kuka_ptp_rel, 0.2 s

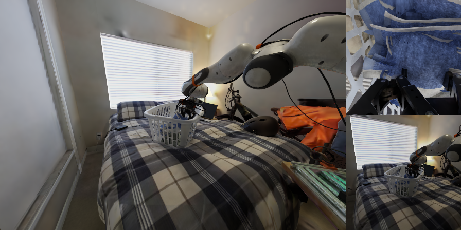R joints -23 66 -34 -57 45 126 50, 641 -540 152, 25 -8 -97, 91 -32 26, 46. Camera 470 332 415, 30 -92 -24, -95 -31 0

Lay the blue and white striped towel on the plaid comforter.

PTP_REL {A1 -0.32, A2 0.86, A3 0.21, A4 0.90, A5 0.01, A6 0.13, A7 0.20}
GRIP(46.0)
